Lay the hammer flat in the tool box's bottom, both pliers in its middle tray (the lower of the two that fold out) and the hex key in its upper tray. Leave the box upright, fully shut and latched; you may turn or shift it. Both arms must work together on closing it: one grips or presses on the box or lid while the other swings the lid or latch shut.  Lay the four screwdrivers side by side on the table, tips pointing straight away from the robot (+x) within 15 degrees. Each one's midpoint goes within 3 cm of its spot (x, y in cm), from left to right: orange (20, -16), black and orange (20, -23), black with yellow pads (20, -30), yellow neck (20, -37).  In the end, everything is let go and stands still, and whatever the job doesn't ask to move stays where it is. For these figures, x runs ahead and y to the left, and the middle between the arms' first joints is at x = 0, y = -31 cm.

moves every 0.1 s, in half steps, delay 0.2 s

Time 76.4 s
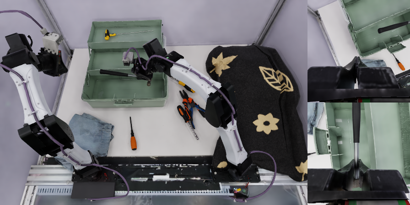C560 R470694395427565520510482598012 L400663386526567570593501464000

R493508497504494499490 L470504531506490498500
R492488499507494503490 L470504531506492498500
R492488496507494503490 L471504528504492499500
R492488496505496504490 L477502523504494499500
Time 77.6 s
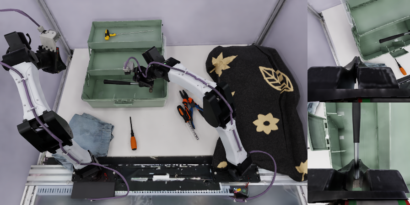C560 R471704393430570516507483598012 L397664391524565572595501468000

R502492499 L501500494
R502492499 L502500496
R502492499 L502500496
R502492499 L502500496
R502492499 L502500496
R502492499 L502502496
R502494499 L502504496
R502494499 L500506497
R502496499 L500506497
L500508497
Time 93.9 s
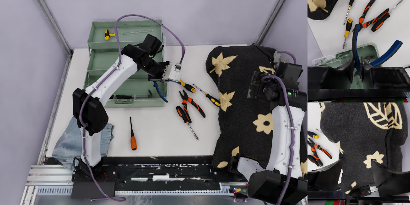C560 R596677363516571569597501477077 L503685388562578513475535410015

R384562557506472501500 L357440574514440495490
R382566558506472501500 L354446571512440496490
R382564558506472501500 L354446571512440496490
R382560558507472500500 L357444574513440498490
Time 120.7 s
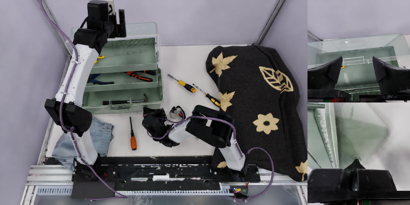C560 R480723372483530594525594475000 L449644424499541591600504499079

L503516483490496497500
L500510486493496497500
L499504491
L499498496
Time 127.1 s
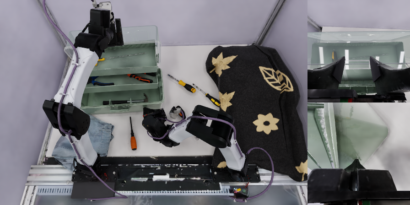C560 R480723372482530594525593474000 L446654417493552585600502508064

L504544402500498500490
L505552411504498499490
L505556416509496499490
L503562427513496501490
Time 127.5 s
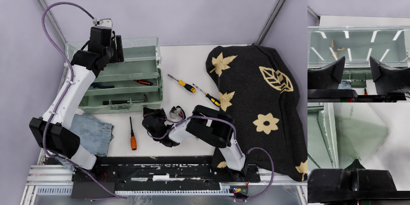C560 R480723372482530594525593474000 L447660399493555584600502507064

L502562437517496500490
L503562452523496498490
L506556464529496496490
L506548477535496495490
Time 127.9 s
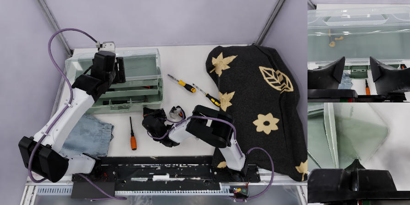C560 R480723372482530594525593474000 L448674383493556583600504506064

L507538485541494493490
L507528495546494492490
L508518501549494490490
L509508509547494491490
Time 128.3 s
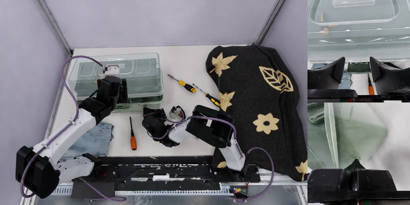C560 R480723372482530594525593474000 L448692373492554584600506505064

L507504510542496490490
L505506511536496492490
L505512511531496493490
L507510510524498493490
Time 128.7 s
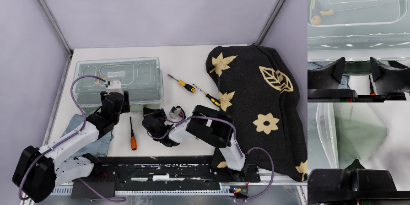C560 R480723372482530594525593474000 L448703371492546589600506506064

L505504511517498493490
L506502505511500495490
L505502504507500495490
L506504501507500495490
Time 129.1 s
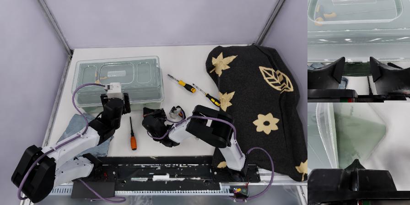C560 R480723372482530594525593474000 L449703372491536593600504508064

L506504501504502495490
L504504499504502495490
L504504499504502495490
L504504499504502495490
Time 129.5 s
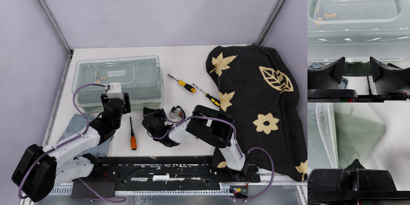C560 R480723372482530594525593474000 L449703372491535593600504508064

L505494504505500497490
L506484508
L503492505502500499515
L501500502500500500515
L502450489508500494514
L503394476516502488500
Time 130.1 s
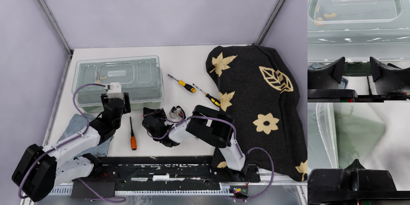C560 R480723372482530594525593474000 L449704372490536593600504509070

L498378455513502491500
L492362447518502490500
L476362458510510493492
L455380468498518501492
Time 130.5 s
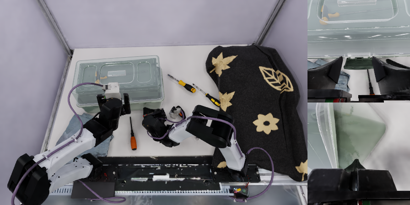C560 R480723372482530594525593474000 L448697367493537593600503507077

R490490475500496500500 L447390484487530506484
R477480450500494500500 L453396492481542508489
R468478427499490498500 L471400494479558508482
R467480415500490497500 L488402489479570508489
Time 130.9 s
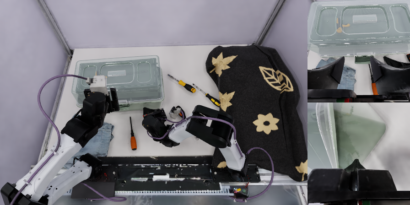C560 R480723371482530593526593475000 L440680363496541591600501504064

R470490423499494496500 L490404500482574505481
R473502434498498494500 L489404508489572505487
R460510457497502492500 L488428538501560504482
R442508477499504496500 L489452561509548506490
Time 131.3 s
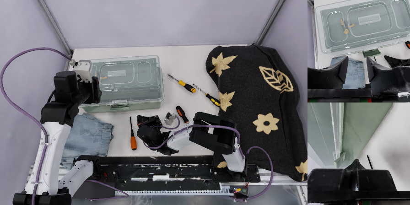C560 R473720358474531592529593477000 L430670364511558581599501485043

R426510496499506498500 L489472579516536506485
R426530499498506494500 L480464590525524507491
R427542497498506490500 L480484575526516506493
R427538497498506490500 L484510558525512507500
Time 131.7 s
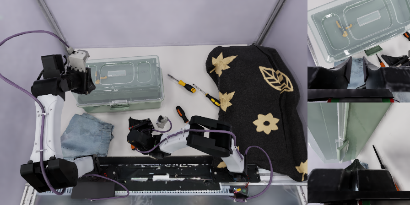C560 R462717354472530591528593478000 L426672371526568569595494469024

R452530497499504491500 L490518539526510509500
R480530497499504491500 L490522531527506510500
R505530497499506491500 L490492534531506513500
R506530498500506493500 L490466539535506512500
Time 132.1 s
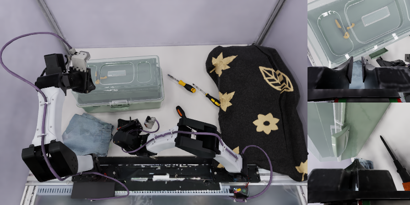C560 R451719354473531591529593477000 L424681375529571564594491467021

R504526499499504496500 L492466530530506511500
R502524499 L492466527527504510500
R500522497 L493466525524504510500
R500512497 L493466522524504510500
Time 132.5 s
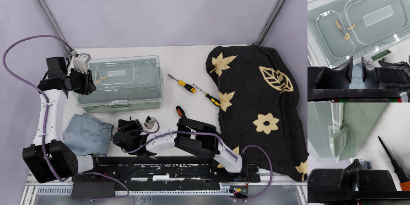C560 R452720354474531591531592477000 L424683377529569567594493467021

L495466521523504508500
R498496501 L495468521522502507500
R500494503 L495470518518502505500
R500496503 L496480515512500504500
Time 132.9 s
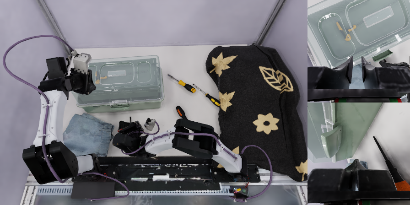C560 R452723354476532592532592476000 L424682378528567569594497465021

L499492508
L501498504
hold
hold
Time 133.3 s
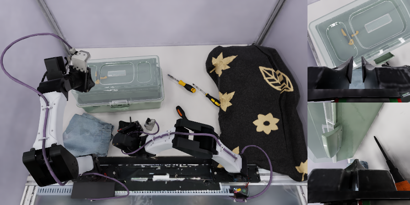C560 R452723354476532592532592476000 L423678380527562574593501464021

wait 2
L500512497
L500524497
L499536498
L500538500
R494492516501500504500 L500532503
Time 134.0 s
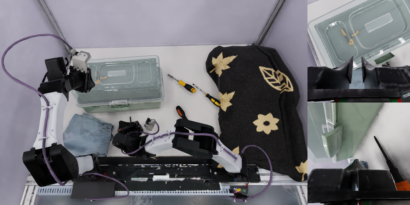C560 R452723354476532592532592476000 L423681380527563573593501464021

R490484534501500509500 L500538500
R487480544501500509500 L499538498
R489482550502498506500 L498538494492500499500
R490478531499496498500 L500540490486500498500
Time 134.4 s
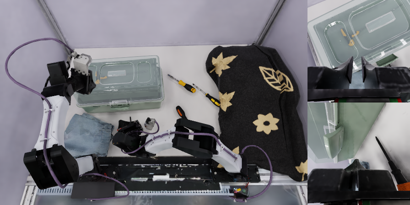C560 R451722356476531592529593477000 L423682381527559576593504464021

R495474511497494492500 L501540487483500497500
R494464495497492492500 L501540487483500497500
R496452491495492493500 L501540487483500497500
R494438492498494497500 L501540487483498497500
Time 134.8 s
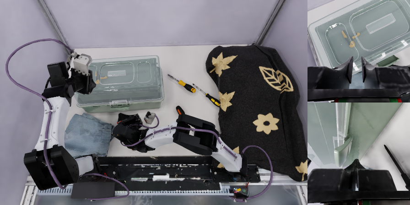C560 R451718362477529593528593477000 L423682382527557578593504464021

R492426496498494501500 L500540486483498497500
R492430503498494501500 L501540484483498497500
R497442510497494500500 L501540484483498497500
R496458515497494500500 L501538484483498497500
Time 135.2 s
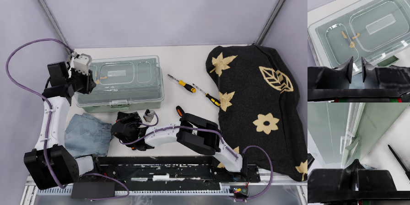C560 R451713362478530593529593477000 L423682382527557578593504464021

R498464521497494500500 L500538483483498497500
R497470527 L500540483483498497500
R494474529 L500540483483498497500
R492478527 L500538483483498497500
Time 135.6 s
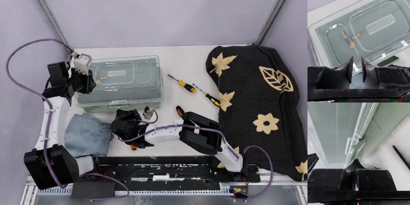C560 R451711363477531592531592476000 L423682382527557578593505464021

R492486527499496498500 L500538483482498498500
R494490519 L500540483482498498500
R494494512 L500540483482498498500
R496500508 L500538483482498498500
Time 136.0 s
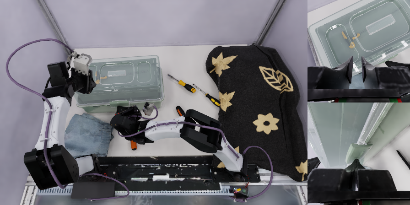C560 R451709367477531592530592476000 L423682382527556578593505464021

R497502507 L500540483482498498500
R497502507 L500538483482498498500
R497502507 L500538483482498498500
R497502507 L500538483482498498500
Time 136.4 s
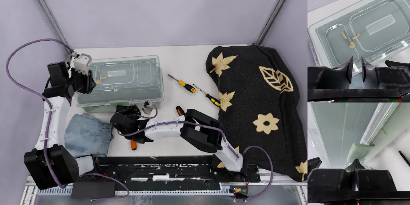C560 R450708367477531592531592477000 L423682382527556578593505464021

R500502507 L500538483482498498500
R502502506 L500538483482498498500
R505502507 L500538483482498498500
R505502507 L500538483482498498500
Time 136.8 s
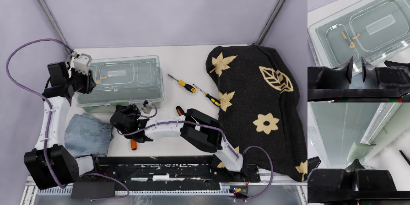C560 R449708367475532591532592477000 L423682382527556578593505464021

R505500507 L500538483482498498500
R505500507 L500538483482498498500
R505500507 L499538481482498498500
R505500507 L500540483482498498500
R505500507 L500538483482498498500
R503500505 L500538483482498498500
R503500505 L500540483482498498500
R503500505 L500540483482498498500
R503500505 L500538483482498498500
R503500505 L500538483482498498500
R503500505 L500540483482498498500
R517490478501504502500 L500538483482498498500
R530480452504506502500 L500540483482498498500
R562476442500496486514 L500538483482498498500
R589470432497482468508 L500538483482498498500
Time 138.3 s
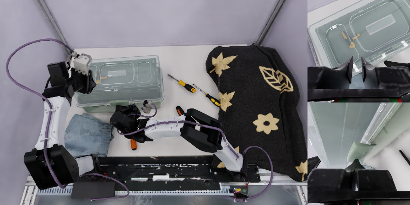C560 R450708367475532591532592476000 L423682382527556578593505464021

R615448441492466447512 L496488488487498499500
R628438452489452429500 L494436492496498501500
R641452464485444413512 L494408487
R651478465483438399508 L494382487
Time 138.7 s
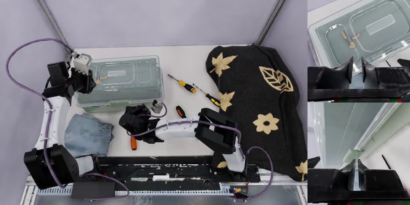C560 R465704364478537590547585476010 L423682382528558577593503464021

R655504452478434388514 L497382482505500504500
R656518444474430384509 L502396479500502503500
R658518443473430382514 L528432463492516506504
R660510446473430385509 L553456450488528511500
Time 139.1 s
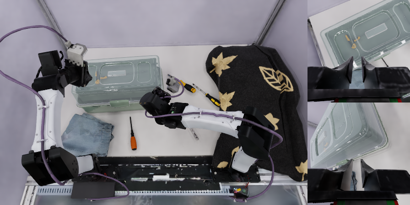C560 R489692368481549585579559484025 L423668381527558577593504464021

R658496450474436401511 L582484432484544516510
R656486454475444415506 L602494423483554517507
R657486458475458444500 L606496421484556519511
R654490462477472465500 L603494420487556519507
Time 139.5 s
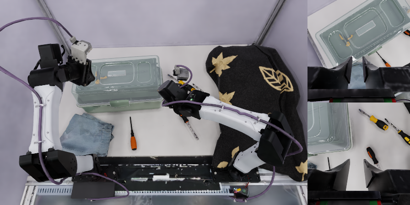C560 R516692367493566575599511499039 L431664375534565568588504452028

R651498465476482480500 L600494423488556521511
R646510464475486488500 L598496424488556521507
R636516468474486491500 L599526428483556522508
R630520469475486496500 L600556430482556523500
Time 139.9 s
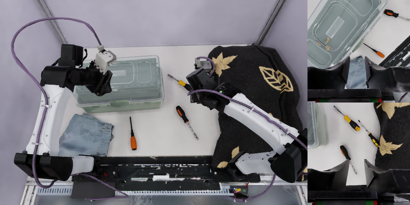C560 R545686368504571570600494501041 L449666364547574548568504427040

R622520472474484498500 L603574442490556524500
R616518477476482500500 L609584453499556523500
R611518483475480503500 L615580473508556519500
R606512491477480506500 L624570489516558513500
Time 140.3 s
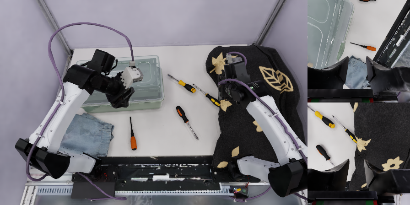C560 R573685367513577563599490492041 L467676352549584523541501409045

R552506498486476508500 L636542519526564506500
R499504506493472507500 L646518541534572500500
R455506505497468510500 L646506568539588500500
R449502504500472510500 L644496587543602499500
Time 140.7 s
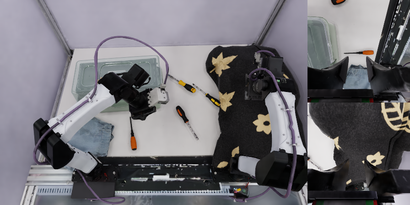C560 R597686365517583554598488487041 L485691346544590507508503400045

R453502506501478509500 L632496590540612501500
R456500507501480509500 L620504580536618506500
R463500506502484506500 L601506561530616511500
R478500503501492504500 L588506545526612513500
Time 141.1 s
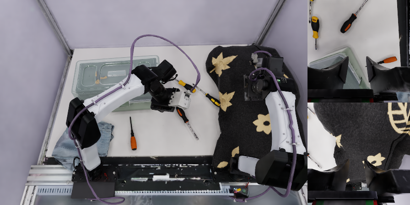C560 R594687365512584554599489495041 L507696359542591500463517409045

R490500500 L567522526519596513500
L551540513513582515500
L520574493504556517500
L507594485498536514500
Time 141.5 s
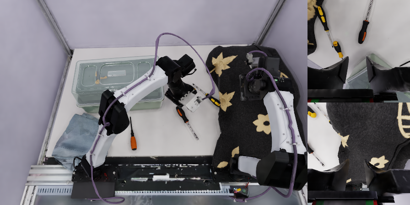C560 R591687366507584554600491500041 L523702370535593493424524440045

L497566482497520510500
L507526493501512502500
L517492503505508494500
L514484500505506494500
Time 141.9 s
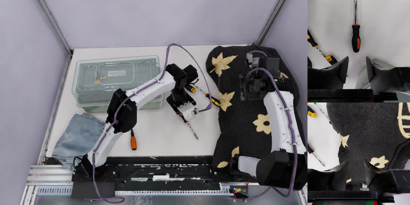C560 R591687366507584554600492501041 L523716368524596484413514453045

L510484498504504495500
L509486496
L505486494
L504486495
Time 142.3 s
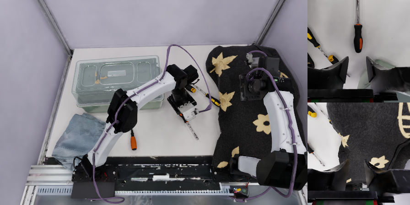C560 R590687366507584554600492501041 L524717369525596486412516455045

L502486499
L500486500
L500486500
L500488500
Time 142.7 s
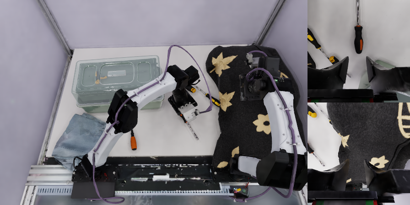C560 R590687366507584555600492500041 L525717368525596485412517456045

L498488501
L500488500
L500488500
L500492500
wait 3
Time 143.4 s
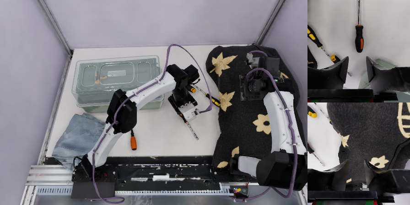C560 R590687366507584555600492500041 L525715368526595486412518456045

hold
L504530499
L508558497
L508582494498502501500
L514590495
L521576502
L522572504
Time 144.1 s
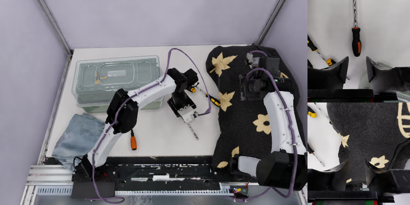C560 R590687366507584555600492500041 L524722367525596485412516456045

L520574503
L514582500
L507578495496500505500
L501570492495500506500
